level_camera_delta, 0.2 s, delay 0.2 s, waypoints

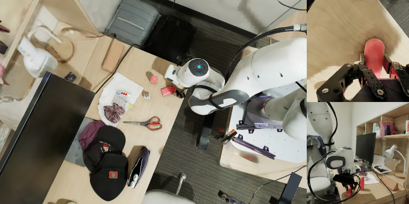R 107 988 156, -15 99 -7, 35 -1 -94, 38. Camera 1006, 0 100 8, 100 0 0

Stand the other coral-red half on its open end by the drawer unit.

R500480500500500500462
